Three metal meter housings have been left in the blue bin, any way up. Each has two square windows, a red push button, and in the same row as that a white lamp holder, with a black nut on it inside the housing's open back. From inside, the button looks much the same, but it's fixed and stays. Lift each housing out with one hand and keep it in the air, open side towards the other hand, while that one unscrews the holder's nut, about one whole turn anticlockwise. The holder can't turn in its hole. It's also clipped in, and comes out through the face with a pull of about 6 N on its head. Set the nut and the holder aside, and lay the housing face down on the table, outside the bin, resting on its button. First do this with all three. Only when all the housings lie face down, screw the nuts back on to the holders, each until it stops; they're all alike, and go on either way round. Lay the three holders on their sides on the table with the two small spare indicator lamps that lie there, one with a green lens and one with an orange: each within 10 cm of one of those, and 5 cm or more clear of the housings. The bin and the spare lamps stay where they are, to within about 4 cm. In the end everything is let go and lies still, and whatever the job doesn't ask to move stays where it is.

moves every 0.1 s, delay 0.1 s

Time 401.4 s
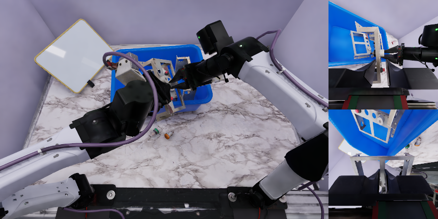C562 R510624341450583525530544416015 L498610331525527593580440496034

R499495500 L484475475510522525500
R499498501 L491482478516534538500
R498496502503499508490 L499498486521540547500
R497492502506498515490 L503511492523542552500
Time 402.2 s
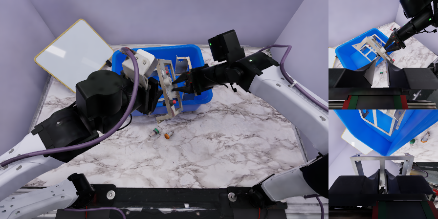C562 R511621337431566530522559422015 L496601323562523575575508435034

R499478498515490533490 L505504491544541536500
R500481496515489532490 L507503492547541533500
R501482497513489528490 L509502491551540529500
R502485496511489524490 L509500490553540526500
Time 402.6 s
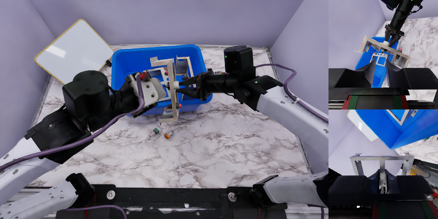C562 R512620335413540530510573432015 L496602321580519557539554426034

R502485497509491519490 L509497489557538522500
R502487498507492515490 L509494488559537518500
R501492499504495510490 L508496488559535515500
R501498502501498506490 L506498488559533513500
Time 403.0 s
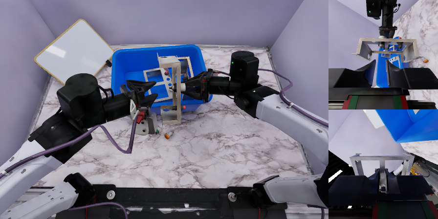C562 R512615333406523525504581441015 L497602320592512536506589455034

R501503504498500503490 L505499490553528510500
R501507505496501501490 L504502491546525508500
R502509505495501500490 L505504491535520506500
R501510505495502500490 L504505491528517505500
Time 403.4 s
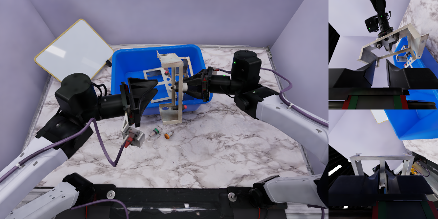C562 R512613333405520524503582443015 L497601320598507519494600498034

R501510505495502499490 L503507490518512503500
R500509504496501499490 L502510492510508502500
R500505503 L500511494505505502500
R500502502 L500514496501503502500
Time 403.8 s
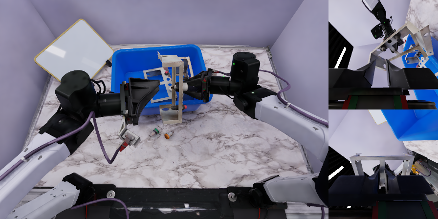C562 R512616334405521524503580440015 L498599318599505511493599515034

L499515498
L499516499
L498515500
L499510500
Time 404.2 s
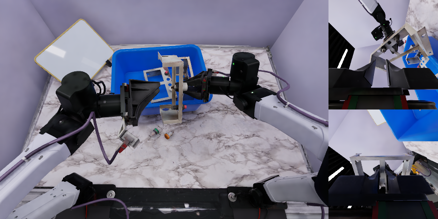C562 R512616334405521524502580440015 L498601317599506510492599515034

L500504500
hold
hold
L512502504514502500516
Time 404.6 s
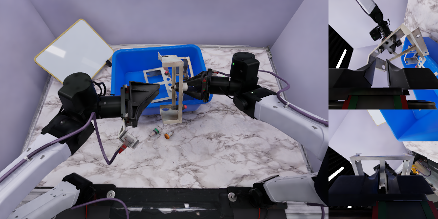C562 R512616334405521524503580439015 L497602317599507509492599515034

L524503509528503501516
L525503509526502500512
R500498501 L521497506520501499500
R500498501 L509487502514498498500
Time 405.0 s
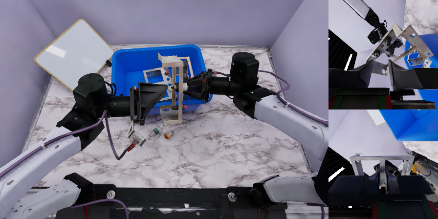C562 R512617334405521524503579439015 L504608320600508506491595529049

R500498501 L503483500511498497500
R500498501 L502488501507498498500
R500498501 L501490500505498498500
R500498501 L506492501503498499500
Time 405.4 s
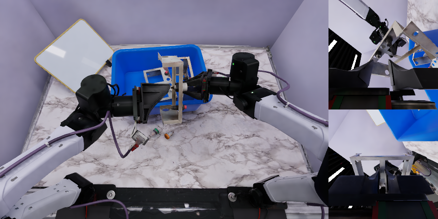C562 R512617334405522524503579439015 L504605320600505507492593536049

R500498501 L511493501503499499500
R500498501 L514494502
R500498501 L515494504
R500498501 L511491505502498499500
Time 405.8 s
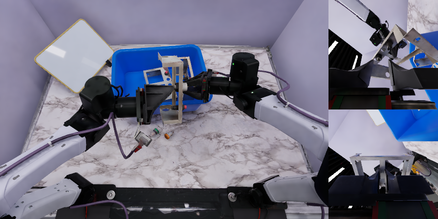C562 R512617334405522524503579439015 L508607319600506506492593536049

R500498501 L507487504503498498500
L503484504504498498500
L502483504504498497500
L502483503504499498500
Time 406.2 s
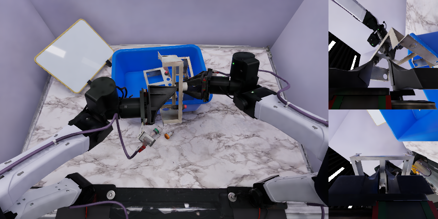C562 R512616334405521524503580439015 L509608320599507508491593535049

L502483503504499498500
L502486502503499498500
L502492501
hold
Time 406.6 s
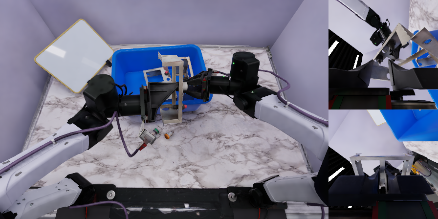C562 R512616334405521524503580439015 L509604320600505508493592539049

hold
hold
hold
L501499500500501499460
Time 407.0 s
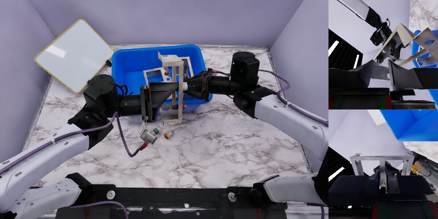C562 R512616334405521524503580440015 L509604320600505508492592539049

L501497500500501499460
L501497500499501499461
L501499500499501500480
L500499500499501500480
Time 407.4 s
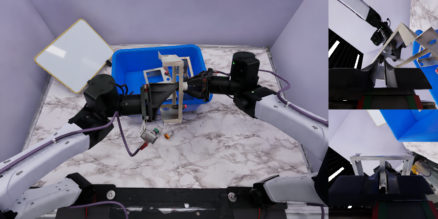C562 R512616334405521524502580440015 L510603320600504508493592539020

L500499500499501500480
L500499500484500498490
L499499500470499496490
L499499499452499493490
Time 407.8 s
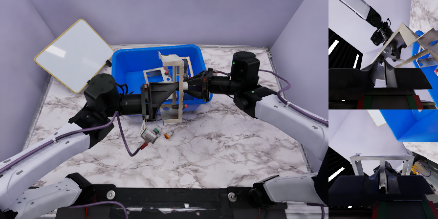C562 R513616335406521525502580440015 L510603321600504508494595531020

L498498498439499492490
R498499498 L497498497432498491490
R498500498 L497498496430498491490
R498500498 L496498496430498491490
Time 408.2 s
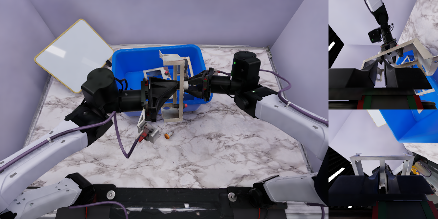C562 R513616335406521525502580440015 L510601321600502508500597477020

R498500497 L496498497430498491490
R498500498 L497498497430499491490
L497499498430500491490
L497499498430500490490
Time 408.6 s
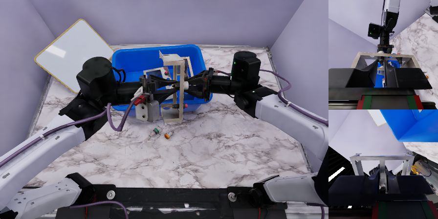C562 R513616335405521525502580440015 L510600322599501510507564424020

L497499498430500490490
L497499498431499491490
L497499498431499491490
L497499499431499491490
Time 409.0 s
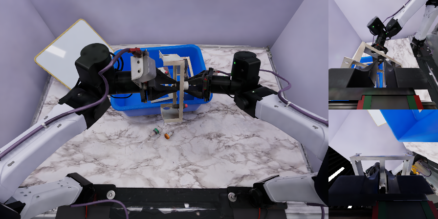C562 R513616335405521525502580440015 L509599323599501512512506401020

L497499499430499490490
L497500499430500490490
L498500499431500490490
L498500499432500490490
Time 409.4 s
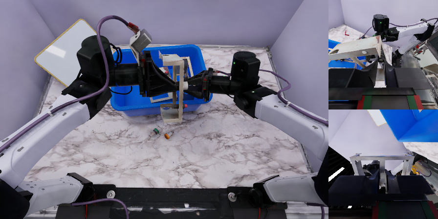C562 R513616335405521525502580440015 L509600325599502514513444418020

L498500499432500490490
L498500499432500490490
L497500499433499490490
L497502499436498490490
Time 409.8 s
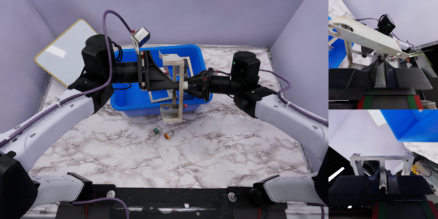C562 R513616335405521525502580440015 L508601326599505513509405469020

L496503499438498490490
L497503499446498491490
L497503499454498492490
L497503499464499494490
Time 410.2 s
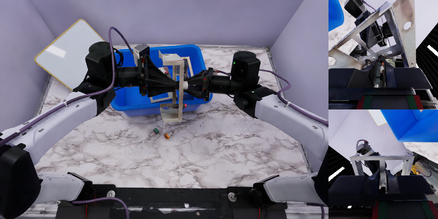C562 R513616335405521525502580440015 L508603326599507513504403524020

L497502499472499495490
L497502499483499496490
L497501498490499497490
L498501498496499498490
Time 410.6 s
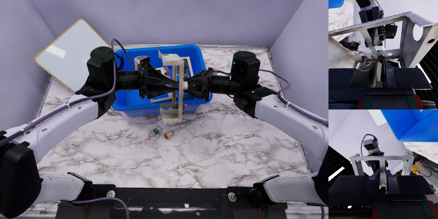C562 R512616335405521525502580440015 L508603326599507511501411545020

L498501499
L498501499
L498501498
L498501499
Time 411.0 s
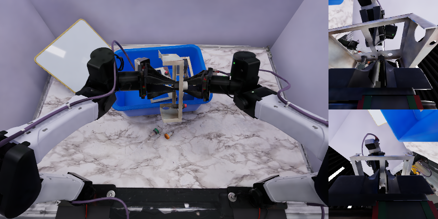C562 R512616335405521525502580440015 L508603325599506511500412547020

L498500499
hold
hold
L499500499500500500530
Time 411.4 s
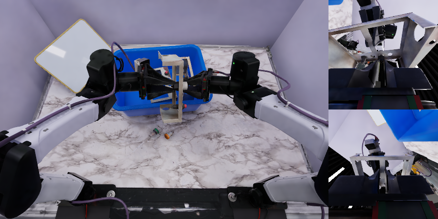C562 R512616334405521524502579439015 L508604325599506511500412547020

L499500499500500500530
L499500499500500500528
R501499501
R501498501 L500502498
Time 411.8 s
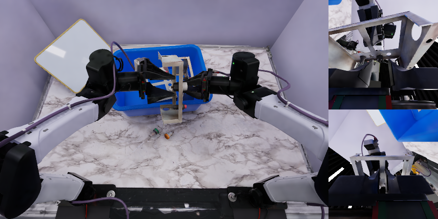C562 R512616334405522524503580439015 L507603325599505512499411546049

R501498501 L500503499
R501498501 L500503499
R501498501 L493503499
R501498501 L485502498
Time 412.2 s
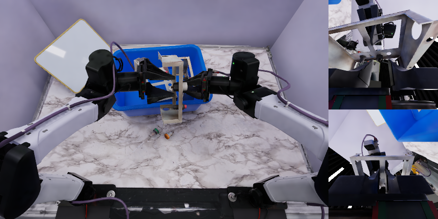C562 R512616334405522524503580439015 L507603325599505512499411546049

R501498501 L486502498514501503500
L490501499529501505500
L496501498548503508500
L499498499562504510500
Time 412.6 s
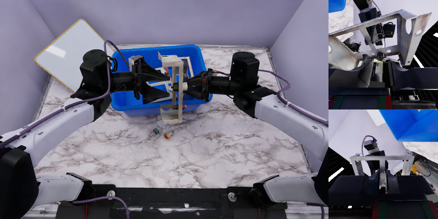C562 R512616334405522524503580439015 L504605325599506514501405531049

L499492500570504510500
L499488501573504510500
L498489500573503510500
L499490500573503510500
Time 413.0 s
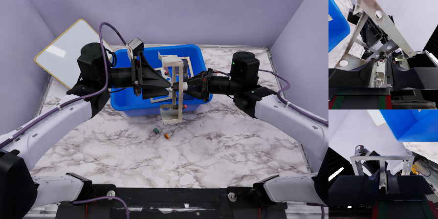C562 R512616334405521524503580440015 L504603325599504514508405469049

L500491500572503510500
L500491502572503510500
L501491501572503510500
L502491501572503510500
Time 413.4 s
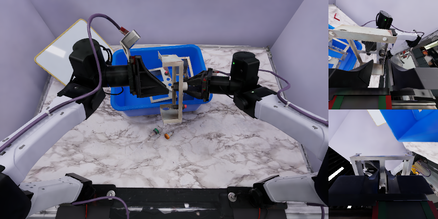C562 R512616334405521524503580440015 L503601324599502513512444418049

L503491501572502510500
L503493501572502510500
L502497501571501510500
L501502501569501511500
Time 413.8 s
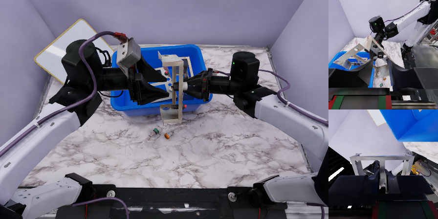C562 R512616334405521524503580440015 L503597321599499510511511401049

L501508501565500511500
L502509501563500511500
L502509501555500510500
L502508502548500509500
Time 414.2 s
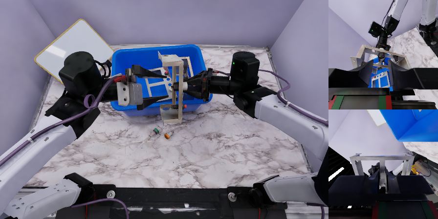C562 R512616334405521524503580440015 L503599319600499509507566425049

L502505503538500507500
L502505503530500505500
L504504503519500503500
L506502503512501502500
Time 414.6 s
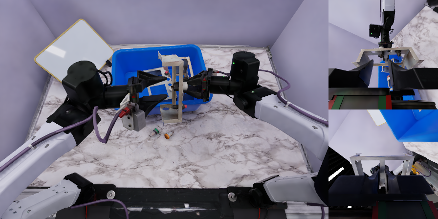C562 R512616334405521524503580440015 L503600319600501509504586449049

L510500503507501501500
L513500503504501501500
L515501504
L516502506
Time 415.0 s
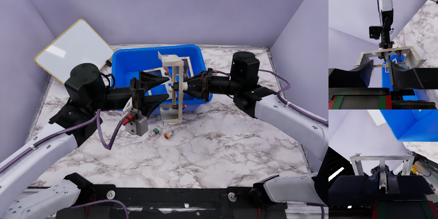C562 R512616334405521524503580440015 L505601319600501508503588453049

L515500507
L514497507
L510494506
L508491506
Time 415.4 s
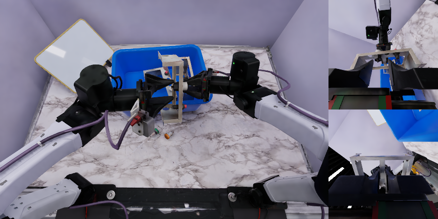C562 R512616334405521524503580440015 L508603319600503508501588452049

L506490506
L506490505
L506490504
L506490504503500499500
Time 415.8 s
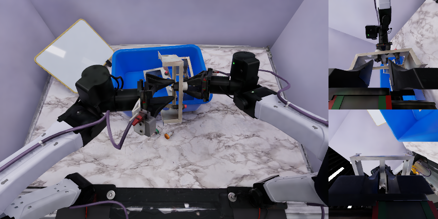C562 R512616334405521524503580440015 L508603320600503509502588452049

L505491504
L503494502
L501498501
hold
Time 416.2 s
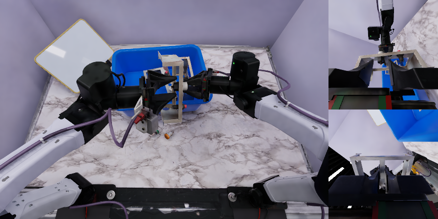C562 R512616334405521524503580440015 L510600320600502509503589454049

hold
hold
L500501500500501500460
L501502500500501501460
L501502500500501501462
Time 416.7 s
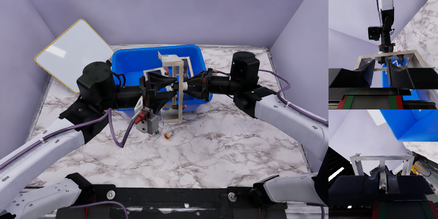C562 R512616334405521524502580440015 L510601321600502509502589455020

L500501501500500500480
L500501500499500500480
L500501500499500500480
L499501500487500499490
L499501500475499497490
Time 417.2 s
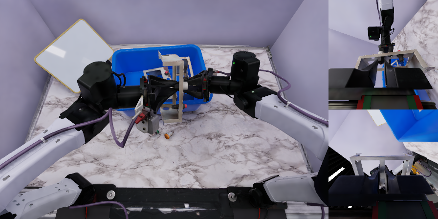C562 R512616335405521524502580440015 L510601321600502509502589454020

L499500501458499495490
L499500499446499493490
L498500499440499492490
R498501499 L498500498438499492490
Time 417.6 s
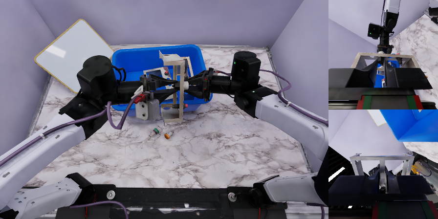C562 R513616335405521525502580439015 L510600322599501510507565424020

R498501499 L497501498438499492490
R498501499 L497501498437499492490
R498501499 L497501498437499492490
R498501499 L497501498437499492490
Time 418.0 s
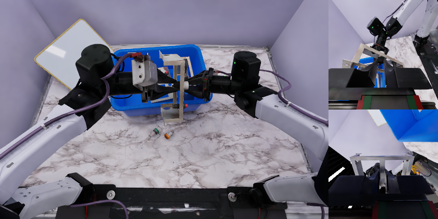C562 R513616335405521525502580439015 L510599323599501512512515402020

L497501498437500492490
L497501498437500492490
L497501498438500491490
L497501498439500491490
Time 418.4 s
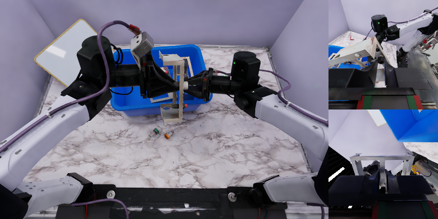C562 R513616335406521525502580440015 L509600325599502513513460409020

L498501498439500491490
L498501498439500491490
L498501498439500491490
L497501499440499491490
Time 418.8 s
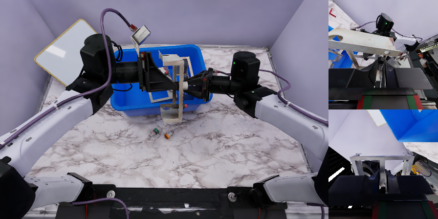C562 R513616335405521525502580440015 L509601326599505514511417446020

L497502498442499491490
L497503499445498491490
L497504498452499492490
L497504498458499493490
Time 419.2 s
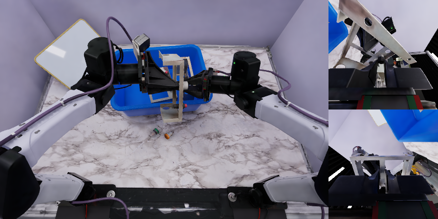C562 R513616335405521525502580440015 L508602326599506513507400495020

L497503498467499494490
L497503498474500495490
L495502498483500497490
L493502497490500498490
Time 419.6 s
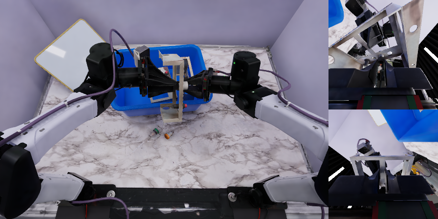C562 R513616335405521525502580440015 L508603326599507512504403522020

L490501497495500498490
L488501496497500499490
L489501497
R502502502 L490501498
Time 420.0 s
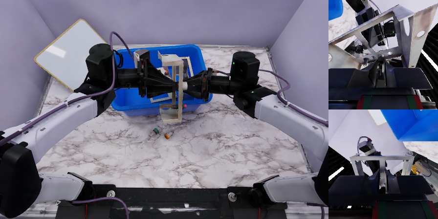C562 R512616334405521524502580440015 L507603325599506510504404526020

R502501502 L492501498
R502501502 L492501498
R502501501 L493501498
R502501501 L493501498
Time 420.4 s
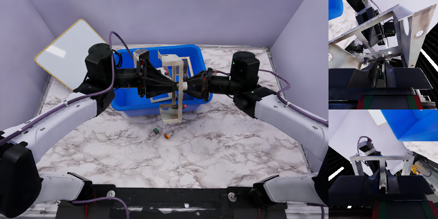C562 R512616334405521524502580440015 L507603325599507510504404526020

R502501501 L494501498
R502501501 L496500498
R502500502
R501500501
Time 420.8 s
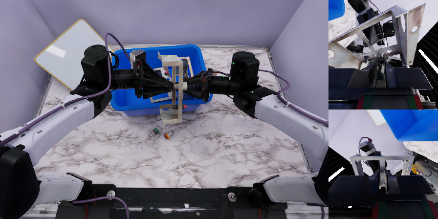C562 R512616334405521524503579439015 L505603325599506512503404527020

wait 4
L493500498
L485500497501500500490
L465508491505498504490
L450515485509497508490
